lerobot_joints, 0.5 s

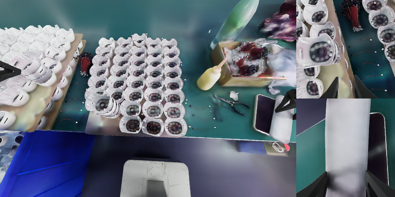R joints -16 -59 37 83 21 51 83, 432 -451 46, -30 17 -94, 51 86 -1, 51. L joints 9 88 -40 -118 85 32 -24, 481 425 202, 54 0 -84, -26 -95 -17, 21. Camera 312 39 424, 40 4 -92, 4 -100 -2
{"right_j1.pos": -15.9, "right_j2.pos": -59.1, "right_j3.pos": 36.5, "right_j4.pos": 82.7, "right_j5.pos": 21.3, "right_j6.pos": 50.7, "right_j7.pos": 83.1, "right_grip.pos": 57, "left_j1.pos": 9.3, "left_j2.pos": 88.1, "left_j3.pos": -40.4, "left_j4.pos": -118.1, "left_j5.pos": 84.7, "left_j6.pos": 32.2, "left_j7.pos": -24.4, "left_grip.pos": 23}

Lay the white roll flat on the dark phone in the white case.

{"right_j1.pos": -21.8, "right_j2.pos": -58.9, "right_j3.pos": 44.2, "right_j4.pos": 82.1, "right_j5.pos": 21.8, "right_j6.pos": 52.9, "right_j7.pos": 81.1, "right_grip.pos": 45, "left_j1.pos": 9.3, "left_j2.pos": 88.1, "left_j3.pos": -40.4, "left_j4.pos": -118.1, "left_j5.pos": 84.7, "left_j6.pos": 32.2, "left_j7.pos": -24.4, "left_grip.pos": 24}
